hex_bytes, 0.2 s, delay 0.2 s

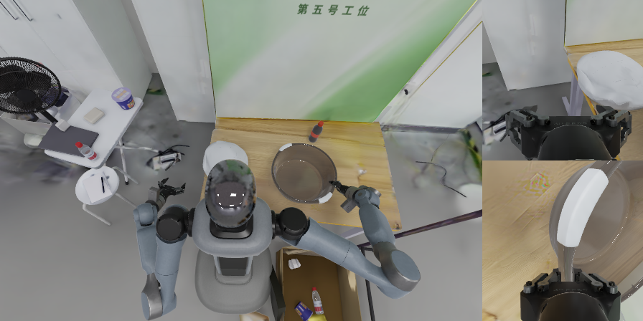R 534 1185 484, -14 78 60, -75 -48 46, 19. L -339 1167 489, 25 57 79, 96 -2 -29, 103. Camera 1310, 1 88 47, 100 -2 0

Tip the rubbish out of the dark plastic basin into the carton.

8277FC81B7FE8087FE897800800800800800800000
